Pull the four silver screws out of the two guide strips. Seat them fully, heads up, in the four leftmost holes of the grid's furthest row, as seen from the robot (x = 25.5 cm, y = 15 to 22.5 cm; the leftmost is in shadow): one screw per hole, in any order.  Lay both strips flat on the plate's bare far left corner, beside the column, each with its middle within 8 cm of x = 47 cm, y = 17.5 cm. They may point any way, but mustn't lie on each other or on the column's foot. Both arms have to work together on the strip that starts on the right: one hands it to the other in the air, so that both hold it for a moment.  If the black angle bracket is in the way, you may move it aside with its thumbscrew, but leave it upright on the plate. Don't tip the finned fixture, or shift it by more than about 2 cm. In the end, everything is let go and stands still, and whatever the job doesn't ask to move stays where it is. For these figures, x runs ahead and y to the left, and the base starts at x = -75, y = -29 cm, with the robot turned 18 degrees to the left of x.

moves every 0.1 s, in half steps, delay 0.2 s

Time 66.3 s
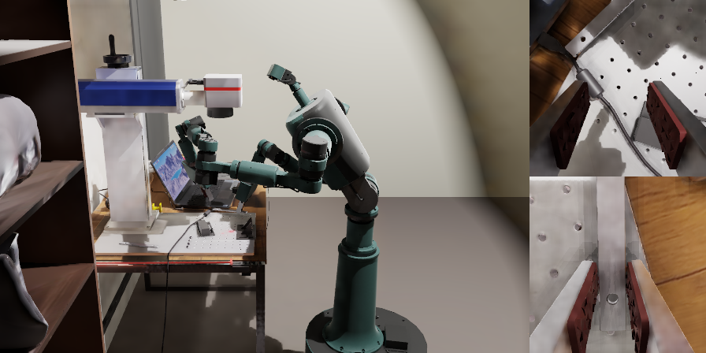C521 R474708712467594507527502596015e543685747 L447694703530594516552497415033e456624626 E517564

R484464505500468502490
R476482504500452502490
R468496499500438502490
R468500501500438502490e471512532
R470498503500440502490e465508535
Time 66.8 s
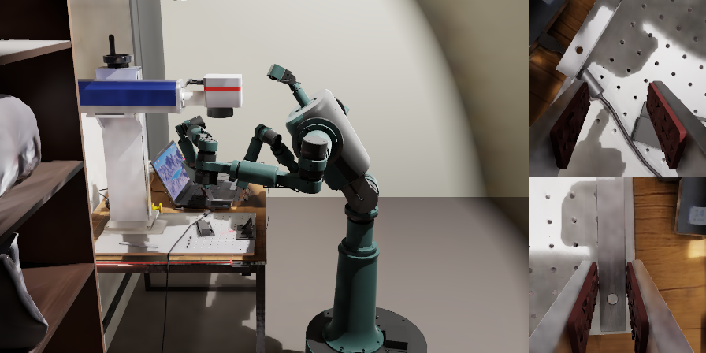C521 R469699713466594494489502599015e535683749 L447694703530594516552497415033e456624626 E517564

R476498504498454502490
R482500504500466502490
R488500501500478502490
R492500501500486500490e469502536
R496500502500494500490e473500530
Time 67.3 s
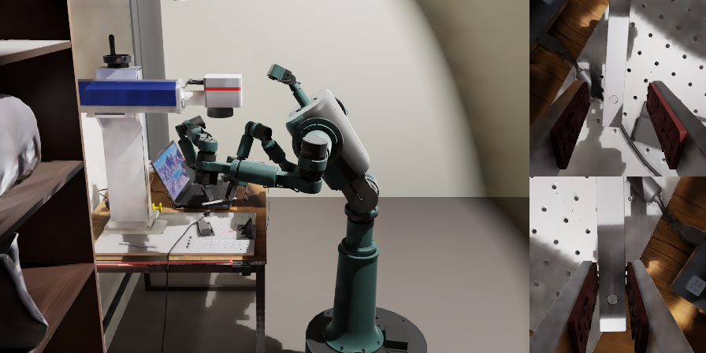C521 R464699713470593480451503587015e528685757 L447694703530594516552497415033e456624626 E517564

R498500504
hold
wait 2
L498512502500500500493
L496524506500502500493
L498524504
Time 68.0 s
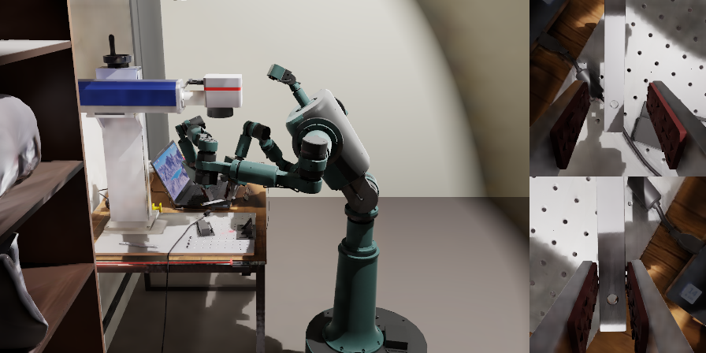C521 R463699714470593479449503586015e525685760 L446694703530594516552498415029e456624626 E517564

L500518500
L498510500500500500473
L500502500500500500473
L500500500500500500486
L500500500500498500486
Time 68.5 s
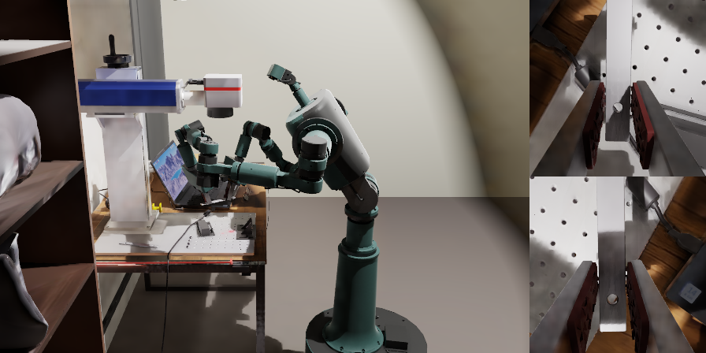C521 R463699714470593479450503586015e525685760 L446698704530594516551498414014e456627628 E517564

L500500500500498500486
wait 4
R500500500500500500515
R500500500500500500515
R500500500500500500508
hold
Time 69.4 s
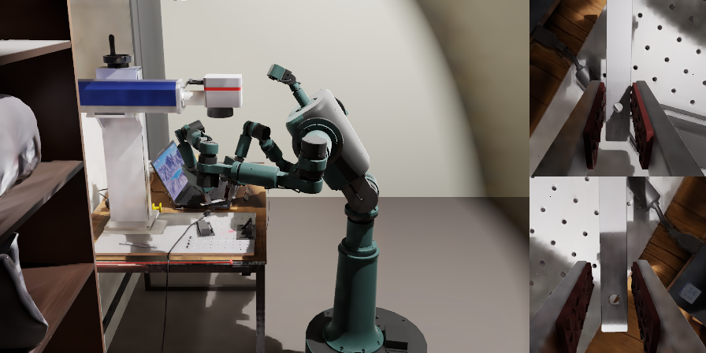C521 R463699714470593479449503586029e525685760 L446698704530594516552498414014e456627628 E517564

hold
hold
R511498507500500500515 L489500489
R523494514500500500515 L476500480
R523492534500504502505 L462500473500490500490
R522492554500508502500e496520542 L457502468500480500490
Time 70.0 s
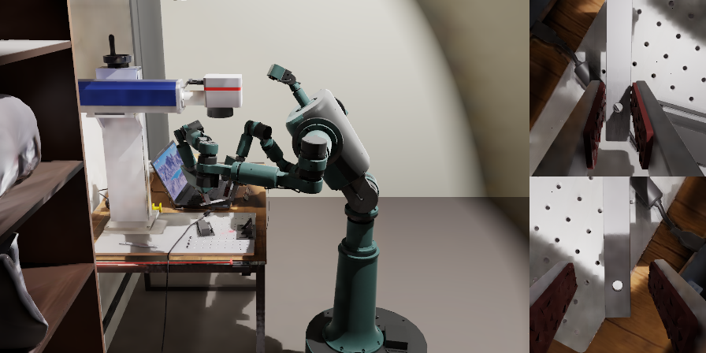C521 R465698714470593479449503586044e525686762 L443698702530594516552498415014e456627625 E517564

R508500577498514504500e493526564 L457500466502460500490
R490508595498520506500 L461496465502444502490
R489508581498518506500 L461498459500436502490
R493504564498514506500 L460502454500432502490
R494504546500510502500e496510542 L460502452500432502490
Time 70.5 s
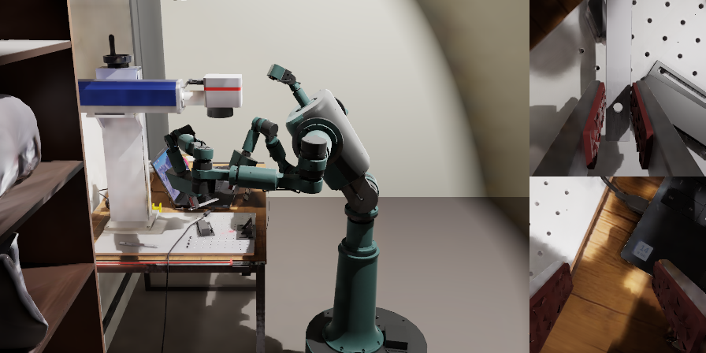C521 R466698734463591481460503592044e526692773 L432699693520594527583498444014e454626611 E517564

R497504530500508502500e491506537 L460502454500434502490
R497502518 L462502455500434504490
R500500504 L462502455500432504490
L460502454502432502490
L460502454500434504490
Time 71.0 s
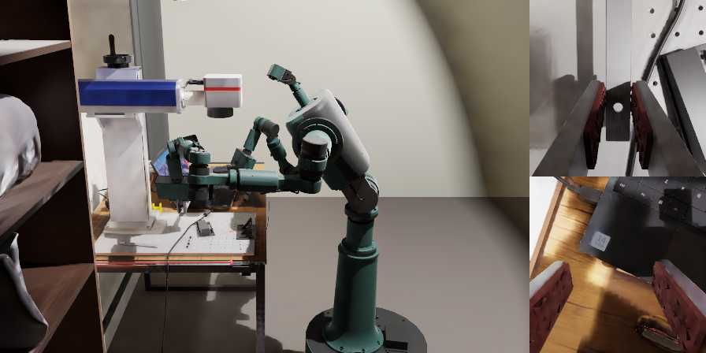C521 R465699742460590483466503594044e526694780 L422700681497594533600500508014e454623592 E517564

L462502455500434504490
Re493498511 L462500455500434502490
Re491498511 L462502453500434502490
L462502453500434504490
L466502457500434502490
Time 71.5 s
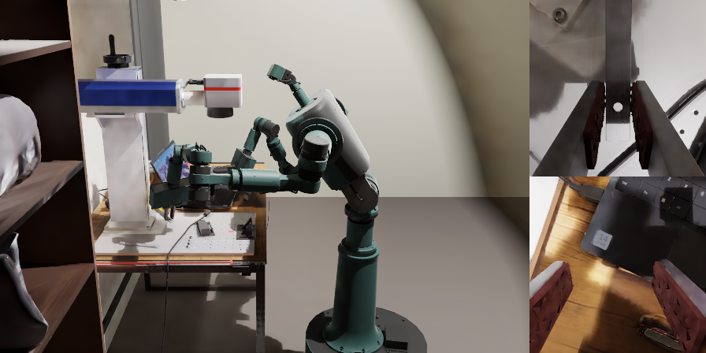C521 R466699741461591483466503594044e526694781 L411700668476594524573501568014e456620585 E517564

L467502461498436502490
L471516465498446502490
L474530470500456502490
L486538481500474502490
L495546494498490500490
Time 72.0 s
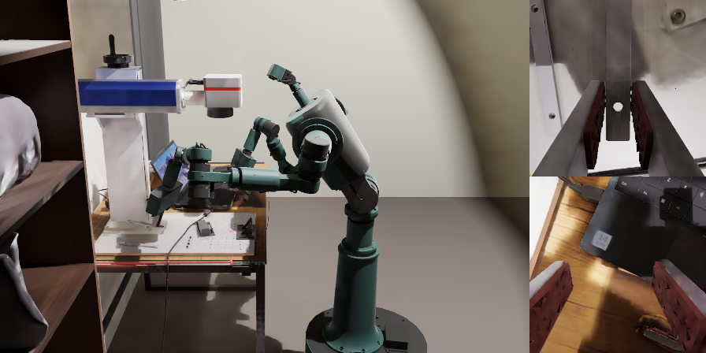C521 R466699741461591483466503594044e526694781 L403703657465593507525502597014e456620586 E517564

L498536498
L502524500
L500516500
L500510500
L500504500
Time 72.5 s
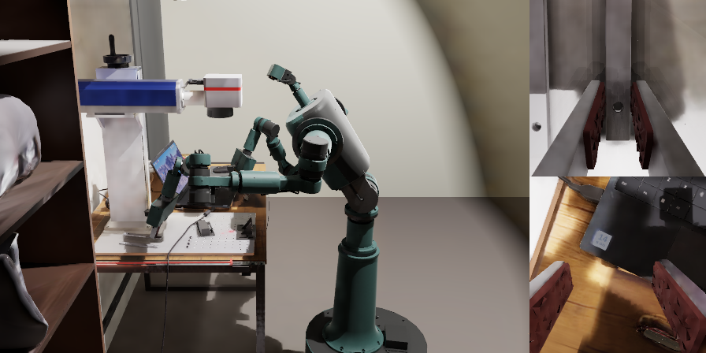C521 R466699741461591483466503594044e526694781 L402711656465593505520503598014e455624588 E517564

hold
hold
hold
L500500500502500500514
L500500500500500500512
L500500500500500500506
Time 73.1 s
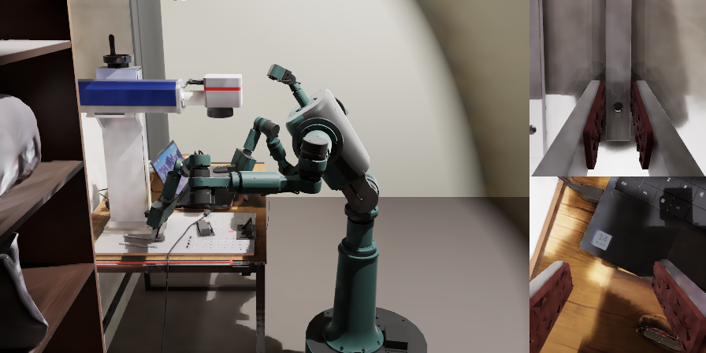C521 R466699741461591483466503594044e526694781 L402712656465593505520503598020e455624588 E517564

hold
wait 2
L500482500
L500464500
L509446491
L520436482
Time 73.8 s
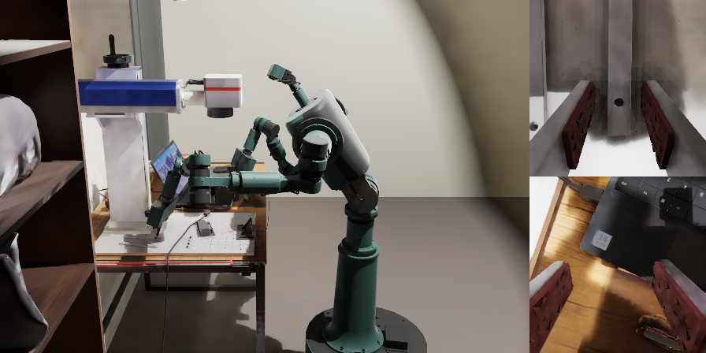C521 R466699741461591483466503594044e526694781 L402709656465593505520502598026e456623585 E517564

L542448455
L562466431
L575474418
L579476414
L566482427
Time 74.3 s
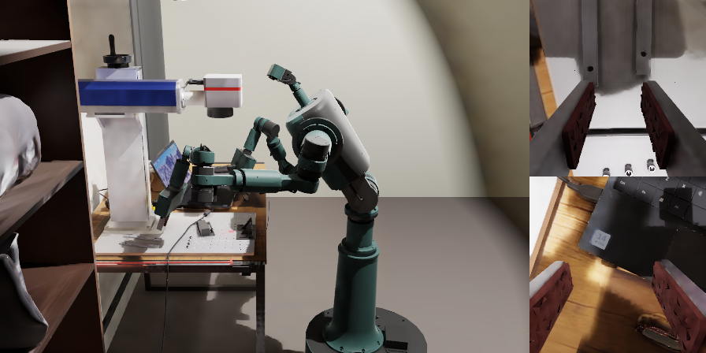C521 R466699742461590483466503594044e526694781 L416697643465594505521503598026e461618572 E517564

L551486444
L533490461
L524494474
L511496489
hold
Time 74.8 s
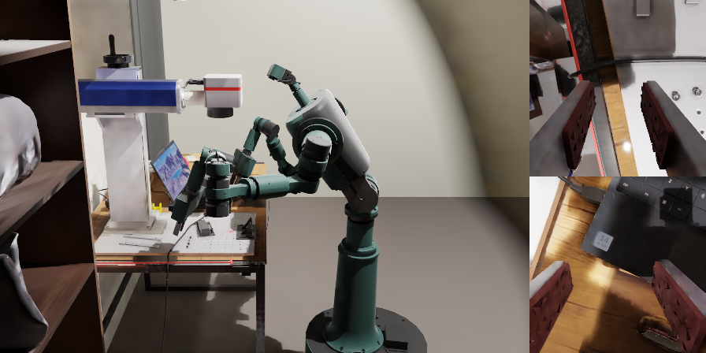C521 R466699741461590483466503594044e525694781 L429694629465594505520502598026e471619555 E517564

hold
hold
hold
hold
hold
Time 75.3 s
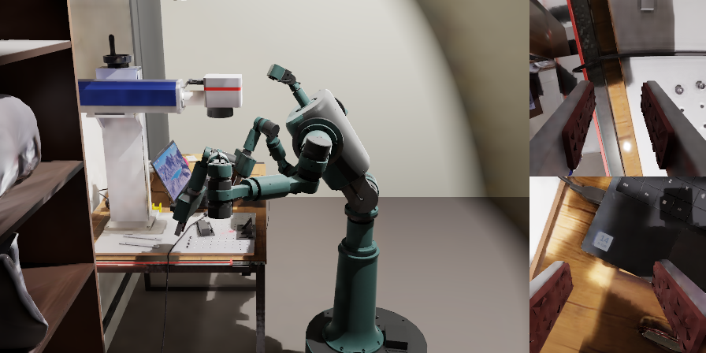C521 R466699741461590483466503594044e525694781 L430694628465594505520502598026e472619554 E517564

hold
hold
hold
hold
hold
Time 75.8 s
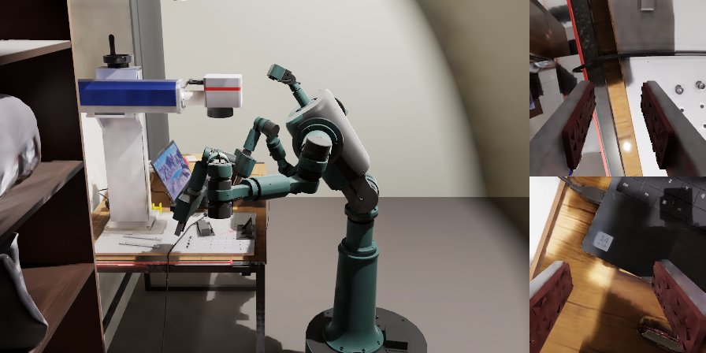C521 R466699741461590483466503594044e525694781 L430694628465594505520502598026e472619554 E517564

hold
hold
hold
hold
hold
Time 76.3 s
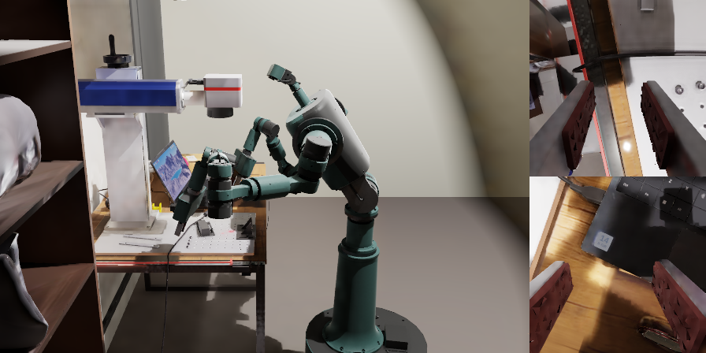C521 R466699741461590483466503594044e525694781 L430694628465594505520502598026e472619554 E517564

done
